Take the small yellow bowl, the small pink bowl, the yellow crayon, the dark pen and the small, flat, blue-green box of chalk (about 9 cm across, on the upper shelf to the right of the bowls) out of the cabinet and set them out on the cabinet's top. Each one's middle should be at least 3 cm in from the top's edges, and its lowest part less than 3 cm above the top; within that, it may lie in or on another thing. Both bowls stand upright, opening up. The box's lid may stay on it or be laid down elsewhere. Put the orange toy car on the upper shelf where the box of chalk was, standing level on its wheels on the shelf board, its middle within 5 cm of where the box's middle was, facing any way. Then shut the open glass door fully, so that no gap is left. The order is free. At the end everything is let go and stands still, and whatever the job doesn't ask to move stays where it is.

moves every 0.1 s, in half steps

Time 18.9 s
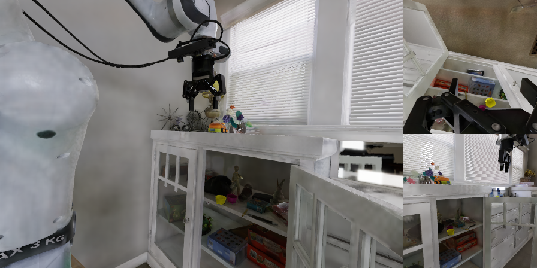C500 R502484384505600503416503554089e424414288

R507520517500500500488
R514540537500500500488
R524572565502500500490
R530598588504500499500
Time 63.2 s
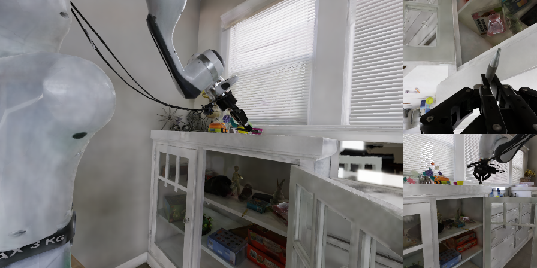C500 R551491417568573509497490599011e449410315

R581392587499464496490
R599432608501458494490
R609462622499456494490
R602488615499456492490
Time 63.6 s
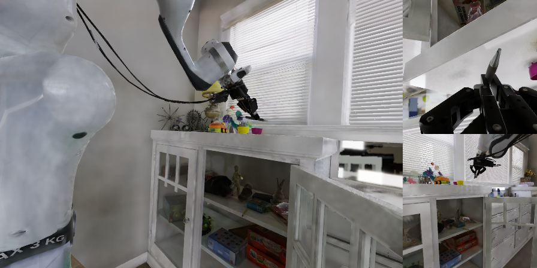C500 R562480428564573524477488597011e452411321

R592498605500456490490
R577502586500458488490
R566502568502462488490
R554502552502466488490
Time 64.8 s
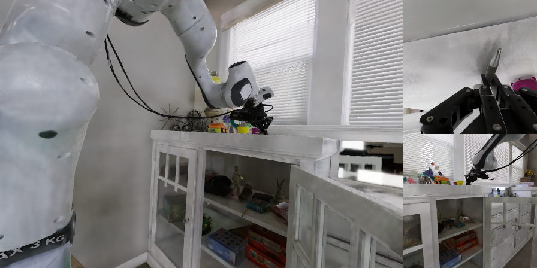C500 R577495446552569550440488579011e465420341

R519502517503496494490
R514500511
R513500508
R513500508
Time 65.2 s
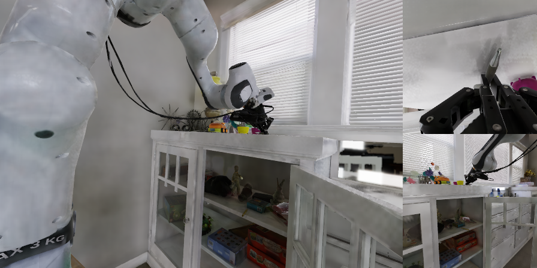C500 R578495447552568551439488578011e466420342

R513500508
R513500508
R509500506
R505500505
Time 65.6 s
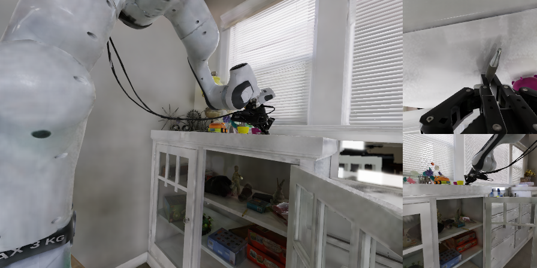C500 R579495448553568551438489578011e467421342

hold
hold
hold
hold
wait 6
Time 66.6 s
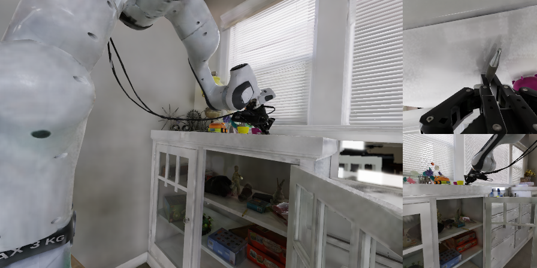C500 R580495448553567552438489578010e467421343

R498498500500500500522
R498498500500500500522
R488478490500500500522
R479458478500500500513
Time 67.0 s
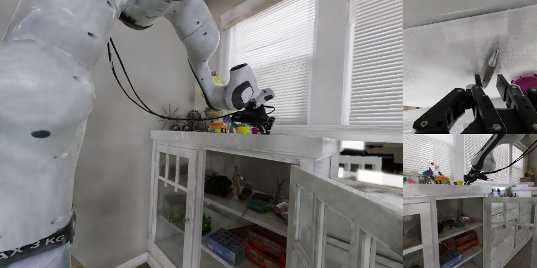C500 R580494449553567552438489578030e467421342

R449446451498498500500
R420438424496494501500
R384456395491490503500
R359474375489486502500
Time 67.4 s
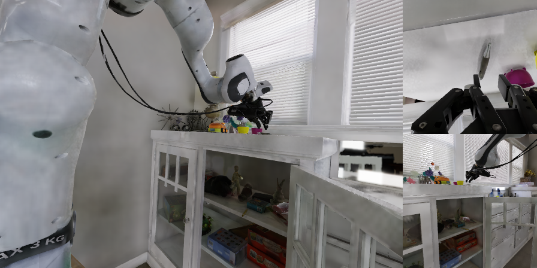C500 R572488442552567553436490576033e461416335

R349518373485484504500
R348556379483484505500
R374600408479486505500
R399630436477486504500
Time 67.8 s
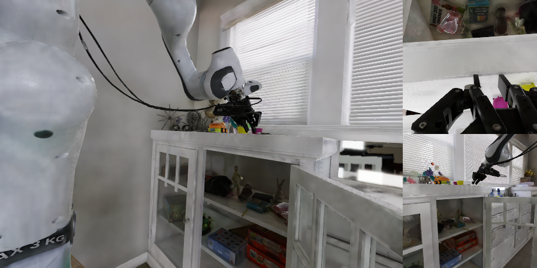C500 R554497428546573550431495572033e451411323

R438648471477488502500
R468656495479490503500
R497658516482490501500
R515660531484490501500
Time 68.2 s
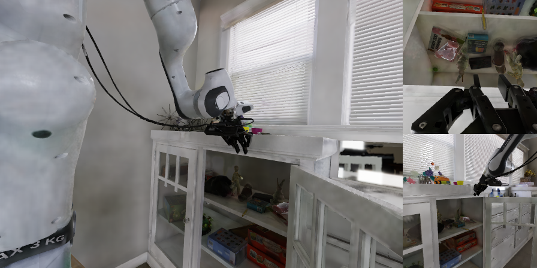C500 R546521426541580543426502567033e456414329

R525662543488488502500
R534660550489486502500
R540658553494482501500
R544658552496482501500
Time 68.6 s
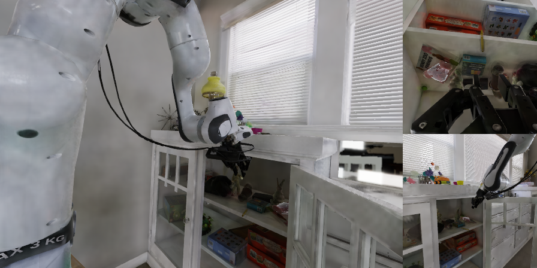C500 R547546430535584540421504561033e470423342

R542658552500480502500
R542660552501480504500
R543650558505480505500
R544640562508482503500
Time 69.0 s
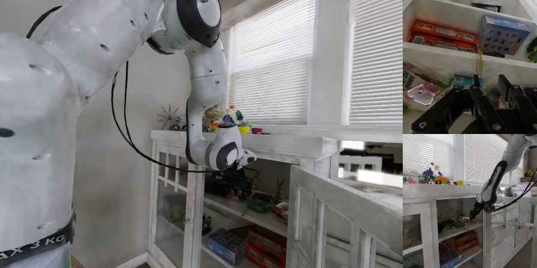C500 R550570435528586542415502553033e486437350

R549610569508486501500
R549584573506490499500
R540546562507494497500
R529518545505496497500
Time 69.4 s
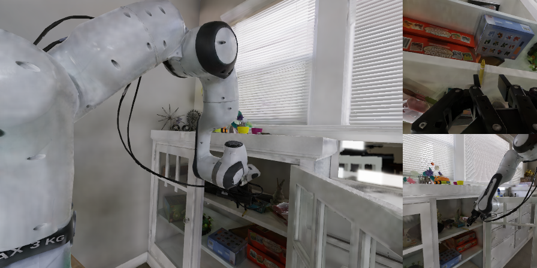C500 R555584442525586545414499550033e496451354

R520500528
R513492516
R508490512
R507492509
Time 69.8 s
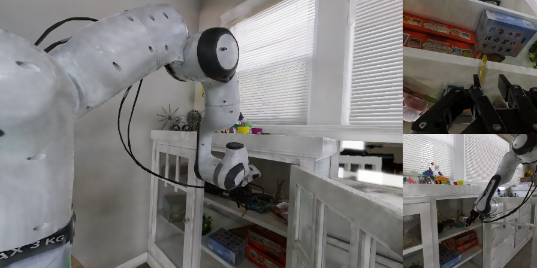C500 R557584444525585546413499550033e497453354

R503494505
R502498502
hold
hold
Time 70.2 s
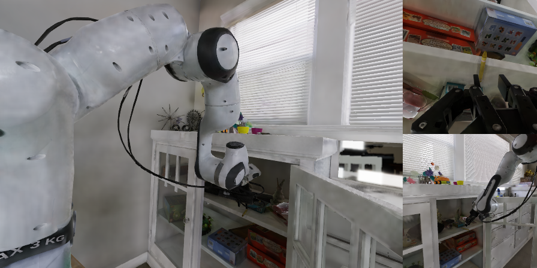C500 R557583445526585546413500548033e497453354

hold
R504506501
R508510503
R509514506
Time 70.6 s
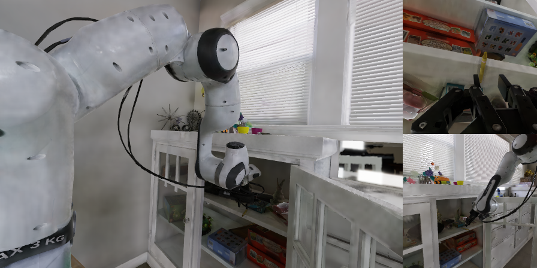C500 R557584445525585546413500548033e497454354

R511516508
R511518510
R510520512
R509516510
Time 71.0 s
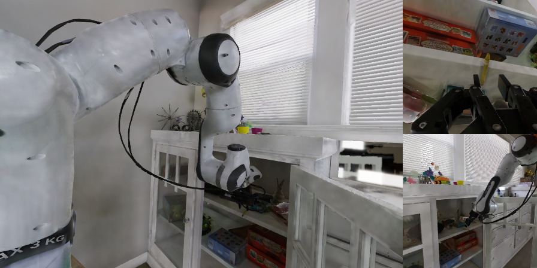C500 R558586446525585546413500549033e498456355

R508516512
R506516511
R506516513
R508518515
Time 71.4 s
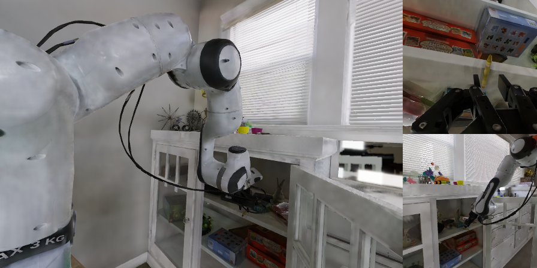C500 R559588447525585546413499549033e499458356

R508518515
R508518515
R508520515
R508520513
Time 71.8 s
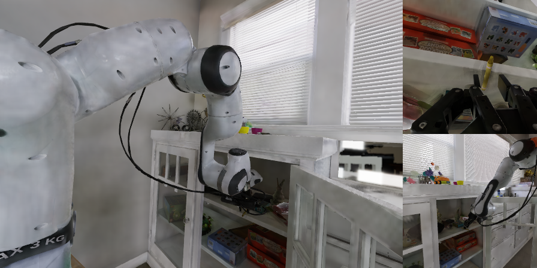C500 R560590449525585546413499549033e500461357

R508520513
R508518513
R506512511
R505506509
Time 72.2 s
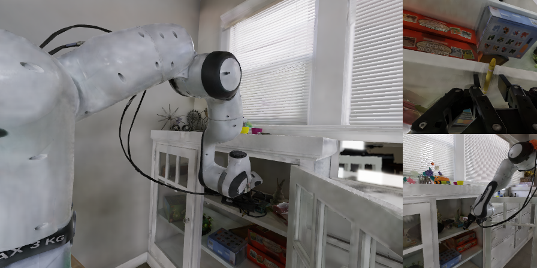C500 R561593450525585546413499549033e500463358

R503504507
R503502505
hold
hold
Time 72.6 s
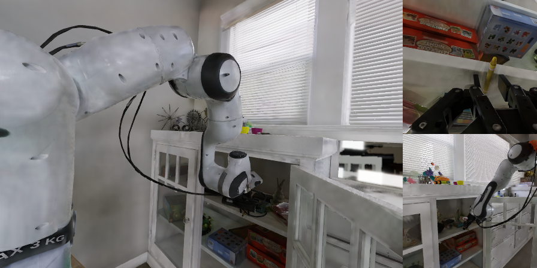C500 R561593451525585546412500548033e500464359

hold
hold
hold
hold
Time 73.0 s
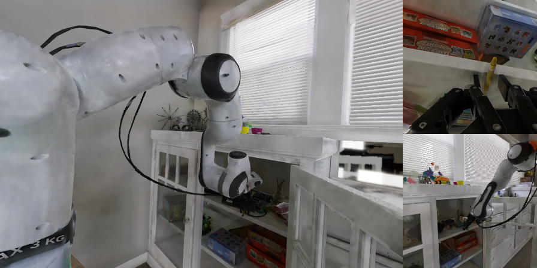C500 R561593451526585546413500549033e500464359

hold
R500498500500502500481
R502498502500500500481
R502502502500500500484
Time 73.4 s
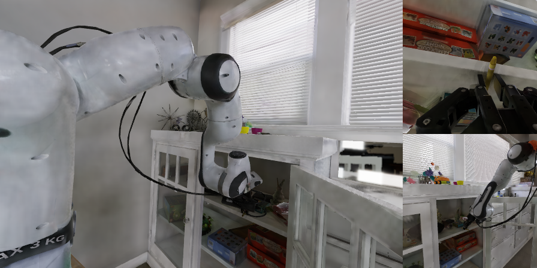C500 R561593451526585546413500549017e500464359

R502504500500500500493
R502508500
R502508500
R500508500
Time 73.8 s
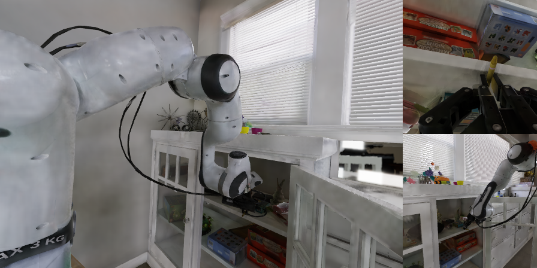C500 R561593451526585546413500549013e500464359

R500508500
R498508498
R498508498
R498508498
R498508498
R500500500
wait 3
R500500500500500500487
R500500500500500500487
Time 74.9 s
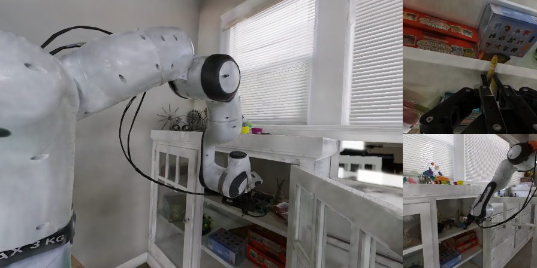C500 R562593451526585546413500549009e500465359

R500500500500500500489
R500500500500500500494
R498500500500500500494
R498500500500498500494
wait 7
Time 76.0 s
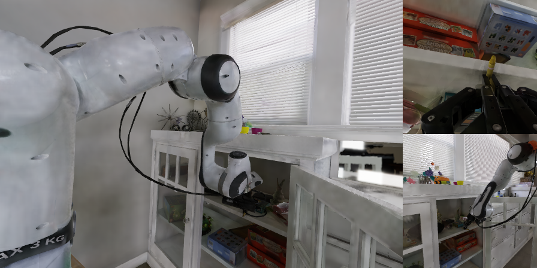C500 R562593451526585546413500549007e500465359

hold
R497480495
R494460489
R482434464502504500494
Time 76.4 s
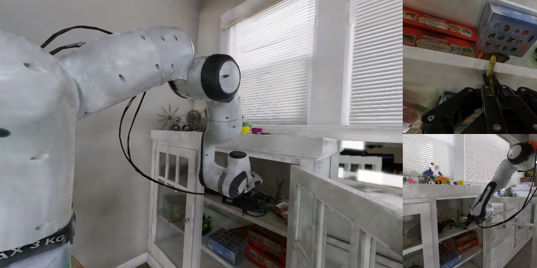C500 R561592452526585546413500549007e499463358

R472408440504508499494
R463370417504518499494
R457340404504526499494
R455318397500528500494
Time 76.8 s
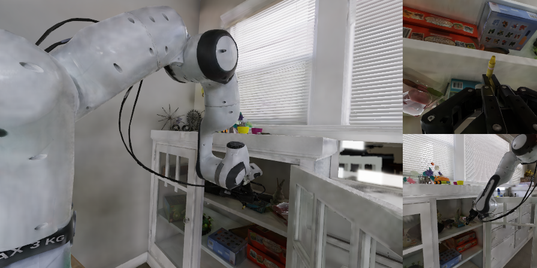C500 R559579445529584547415499553007e495451354

R455306393496528501494
R457300393493526503494
R457304393491526505494
R459306394491524505494
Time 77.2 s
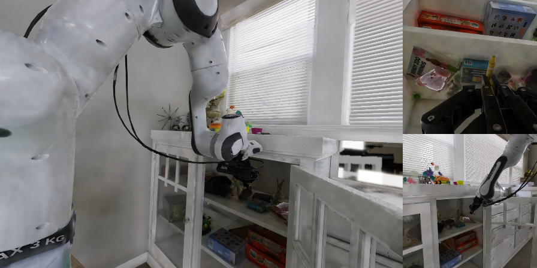C500 R557554435533585542421501561007e481430345

R459310396493524505494
R460312400495524505494
R462316402497524504494
R467316407500522502494
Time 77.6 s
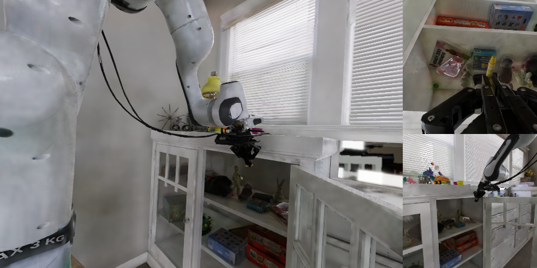C500 R555527424535587536426503567007e463416332

R472318412502522502494
R485320422506522501494
R497322433508522499494
R533340463508520499494
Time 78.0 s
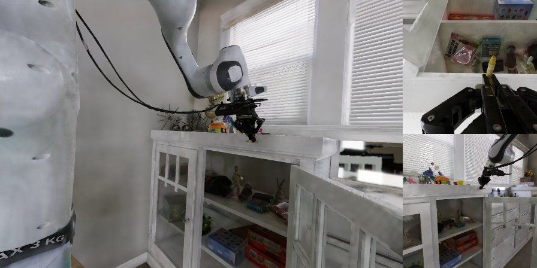C500 R555501415538586533431503572007e449411321

R568356491510520500494
R608398530508516501494
R638438558506514503494
R646486575504512503494
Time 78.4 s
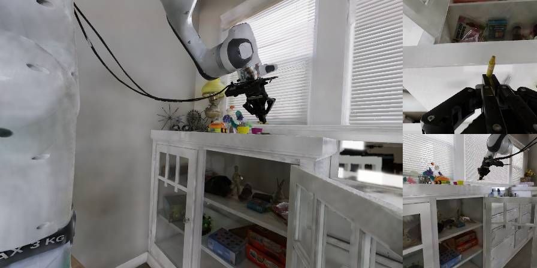C500 R566485417541585534434502575007e451411321

R648518584504510503494
R624542572502508502494
R598550555502508502494
R567544534502508500494
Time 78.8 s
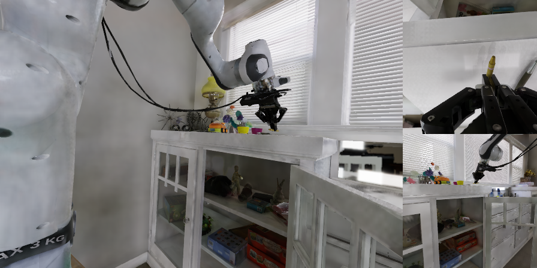C500 R581493427539586533435500576007e465417332

R545534520502508498494
R531510509503508496494
R500500500500500500494
R500500500
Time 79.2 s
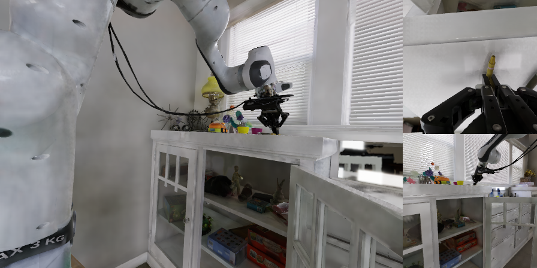C500 R583496429539586533435500576007e469419334

hold
hold
R500500500500500500540
R500498500500500500540
R488478490500500500540
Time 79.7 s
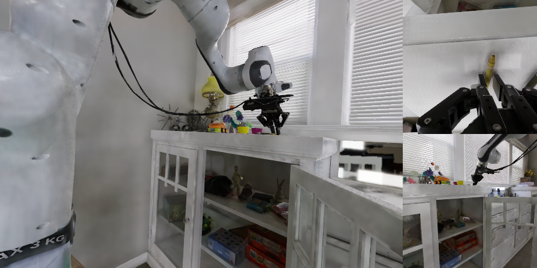C500 R583496429539586533434500576022e469419334

R477458482500500500540
R440456459500500500540
R407454438500498498540
R375492424502498500540
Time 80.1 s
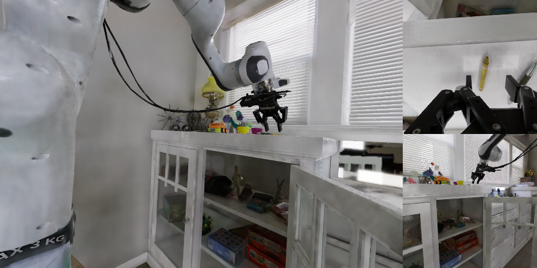C500 R578492426538586533434501575057e464416331

R354528417502496500536
R367578433504496501527
R387614450504496499519
R421640476504498499510
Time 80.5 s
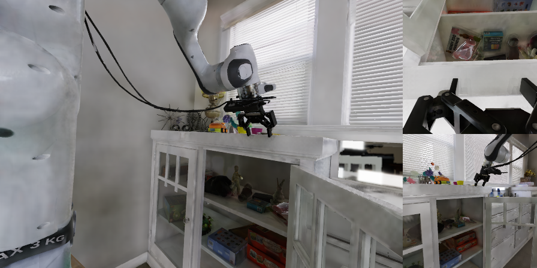C500 R561504419535587533432500573088e455412326

R449652500507498497500
R476654522509500497500
R497654540511500496500
R513652555513502494500
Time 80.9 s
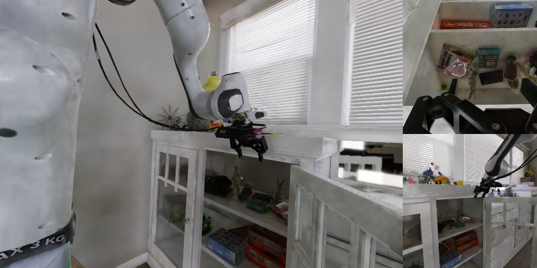C500 R555528421535587535430499571089e462416332

R524650565513502492500
R532646574516504489500
R543640584518504487500
R553636594521504485500
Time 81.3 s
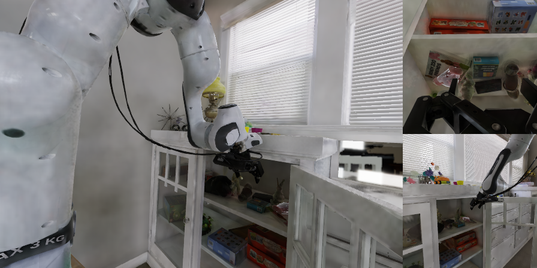C500 R556552430537584540429498570089e476428346

R559634597521506483500
R566630604521506481500
R568626611521504481500
R578608617517502481500
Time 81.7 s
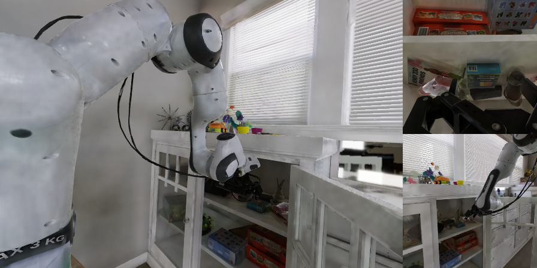C500 R562573443541578546428497569089e488447360

R587588620514502480500
R591556609511502484500
R589532600509502485500
R567510570506502489500
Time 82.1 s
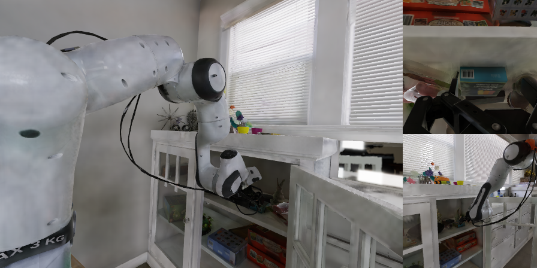C500 R571585456545575549427499568089e492465368

R550496543505504493500
R532488526505504495500
R522486514
R517484509
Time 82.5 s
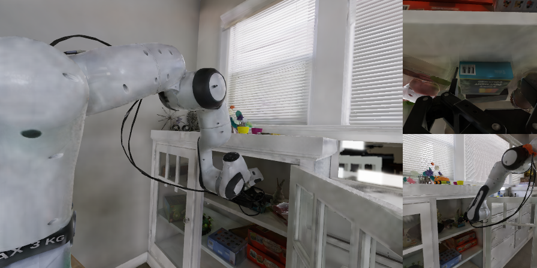C500 R574585460546573550427499569089e492470370

R513486506
R509488506
R504492503
hold
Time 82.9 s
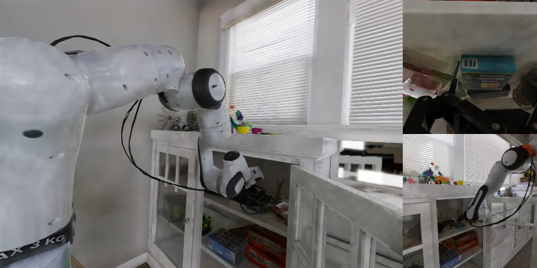C500 R576584460548572550428500569089e492471370

hold
hold
hold
hold
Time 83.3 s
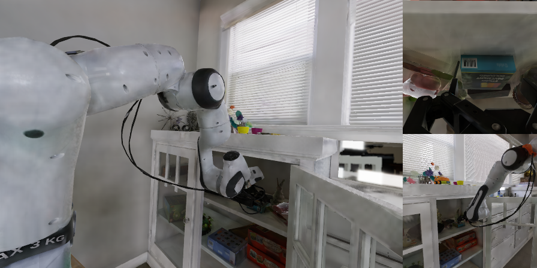C500 R576584460548572550428499570089e491471371

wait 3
R498504502
R497508506498502500500
R499514506
R501518508
R503518509
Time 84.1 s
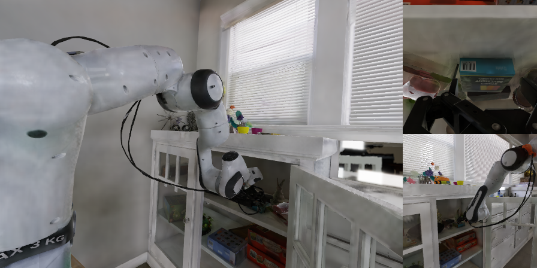C500 R575585461548573549429500570089e490471372

R507518507
R509520508
R511520508
R509516510
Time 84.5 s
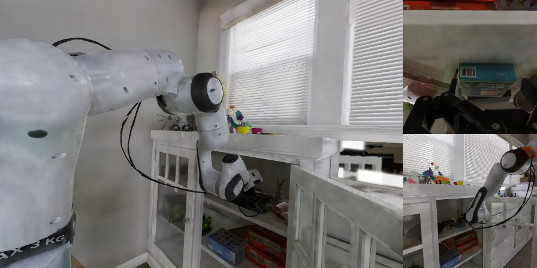C500 R575588461548573549429500570089e491473372

R511518510
R511518510
R511520510
R511518510
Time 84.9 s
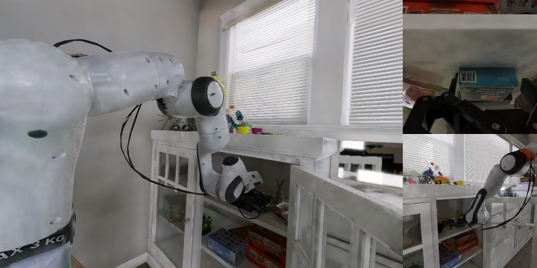C500 R576590461548573549429500570089e491476372

R511518510
R511518510
R511520510
R509518510
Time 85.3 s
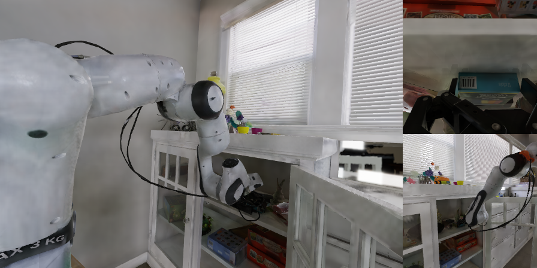C500 R576592462548573549429500570089e491478373

R509512508
R507508507
R507504507
R507502505
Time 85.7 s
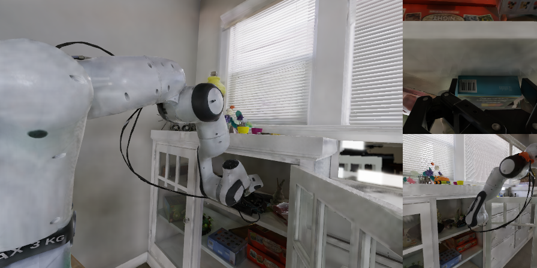C500 R576593462548573549429500570089e491480373

R505502505
R505502505
R504502503
hold
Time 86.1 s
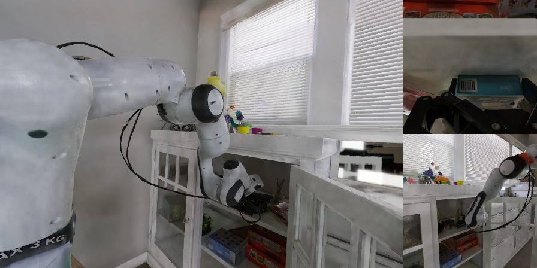C500 R577593463548572549429500570089e491480373

hold
hold
hold
hold
R498500500500500500460
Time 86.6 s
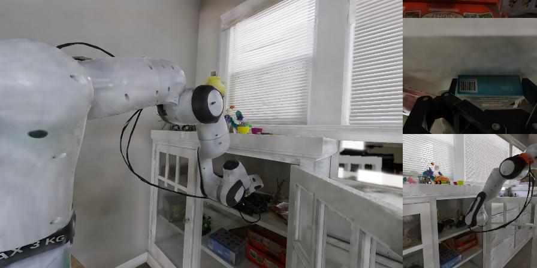C500 R577593463549572549429500570088e491481373

R498500500500500500460
R498500500500500500460
R498500498500500500460
R498500498500500500460
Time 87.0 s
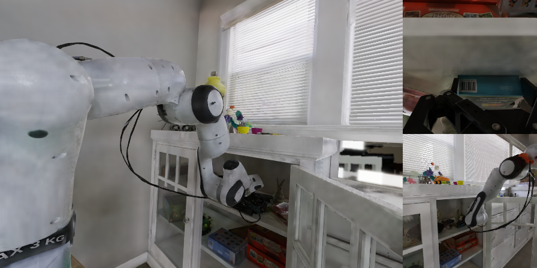C500 R577593463549572549429500570085e491481373

R498500498500500500460
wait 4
R498478498
R498456498
R479434478
R458418458
